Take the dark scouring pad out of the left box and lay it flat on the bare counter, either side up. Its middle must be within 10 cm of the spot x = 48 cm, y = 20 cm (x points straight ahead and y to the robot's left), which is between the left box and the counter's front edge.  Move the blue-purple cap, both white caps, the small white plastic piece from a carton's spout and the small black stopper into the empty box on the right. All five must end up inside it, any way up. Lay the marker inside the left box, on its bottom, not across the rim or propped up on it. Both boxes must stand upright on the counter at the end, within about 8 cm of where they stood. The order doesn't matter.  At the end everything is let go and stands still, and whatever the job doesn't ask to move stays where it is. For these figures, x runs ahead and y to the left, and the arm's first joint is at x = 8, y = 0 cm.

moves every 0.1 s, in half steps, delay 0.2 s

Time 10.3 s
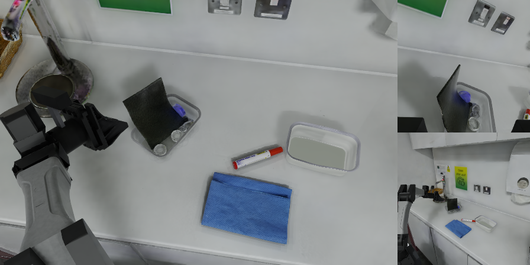C559 R453656350563521575574454450030

R484540518489508480500
R484538516494504488500
R486534510497504493500
R487534508497502493500
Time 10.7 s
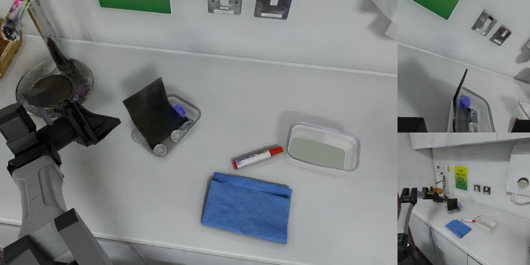C559 R449658354567514573565442451030

R489534505499502494500
R492536501497502493500
R491536499496502495500
R491538499495504494500
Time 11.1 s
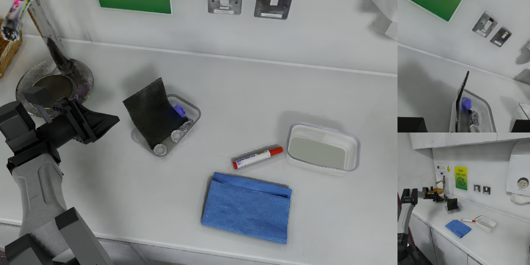C559 R449658355567513573565442451030

R491538499496502495500
R490536500
R493532500
R497524498
